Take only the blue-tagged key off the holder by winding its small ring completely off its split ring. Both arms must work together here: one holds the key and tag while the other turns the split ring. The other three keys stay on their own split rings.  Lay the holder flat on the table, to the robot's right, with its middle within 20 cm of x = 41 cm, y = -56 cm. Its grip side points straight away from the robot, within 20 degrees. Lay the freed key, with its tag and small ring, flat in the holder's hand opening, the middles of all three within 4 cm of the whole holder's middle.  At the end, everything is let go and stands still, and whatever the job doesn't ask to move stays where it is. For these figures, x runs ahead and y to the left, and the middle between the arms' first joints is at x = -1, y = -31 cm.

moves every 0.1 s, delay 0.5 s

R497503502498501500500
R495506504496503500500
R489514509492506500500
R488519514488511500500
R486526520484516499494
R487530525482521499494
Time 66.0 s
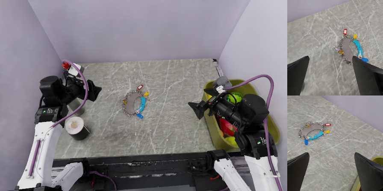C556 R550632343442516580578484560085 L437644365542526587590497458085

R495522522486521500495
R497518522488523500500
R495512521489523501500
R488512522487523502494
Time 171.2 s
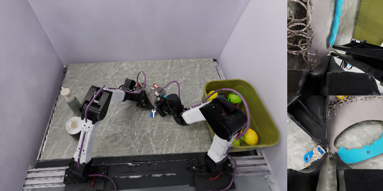C556 R514714376446559560575500567011 L509715376590543498543410498002

R511513484475502479500
R511510483476502479500
R511506484477502480500
R511504484479501481500
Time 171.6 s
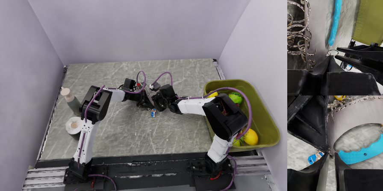C556 R512710378455573551575501566011 L509715376591542499542409498002

R511503484480501482500
R510502483482501484500
R510501484484501485500
R510501484488501488500
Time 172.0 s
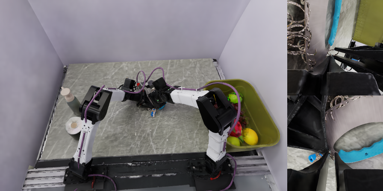C556 R512713379468588535576502565011 L509715376590543499543410498002

R510501484491500490500
R509500485493500492500
R507500486494500493500
R506499488495500494500
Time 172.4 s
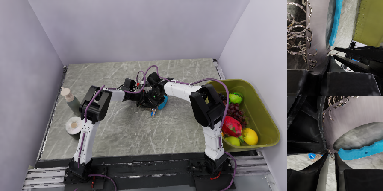C556 R512714379478595523576502565011 L509715377590543499543410498002

R505499489496500494500
R505499490496500495500
R504500491497501496500
R503500494498501498500
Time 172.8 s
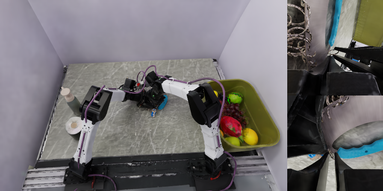C556 R513714378482596519576502565011 L510715376590543499543410498002

R501500498
hold
R499499503
R499499503
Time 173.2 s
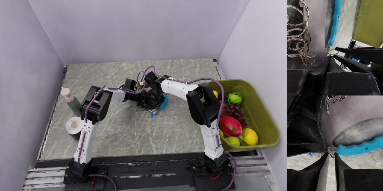C556 R515714375487598516576500565011 L510715376590543498543410498002

R499499503
R499499503
R499499503
R499499503
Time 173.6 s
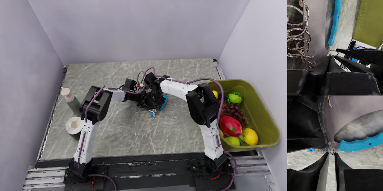C556 R515714374488598515576500565011 L510715375590543498543410498002

R499499502
hold
hold
hold
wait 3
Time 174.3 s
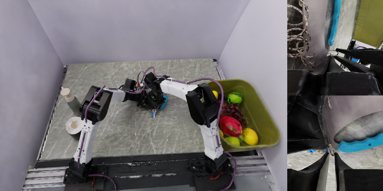C556 R515714374488598515576500565011 L510715375590543498543410498002

hold
R501501499499499499500 L500500502
R501502499498498499500 L500500502
R500503500497497498500 L500500503
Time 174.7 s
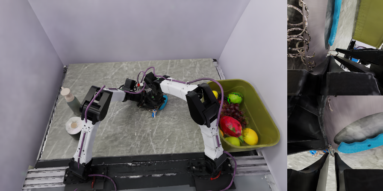C556 R515714375487598516576500565011 L510715375590543498543410498002

R500504500496496497500 L501500503
R500503500497496497489 L501500503
R500503500497497498489 L501500502
R501503499498497498494 L501500502
R501503500498497498500
R501503500498497498500
R501504500498498498500
R501504499
R501504499 L500502500
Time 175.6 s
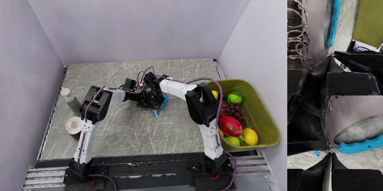C556 R514714375487598514576500565002 L510715376590543498543410497002

R502504499 L500502500
R502504499 L500502500
R501504499
R501503499
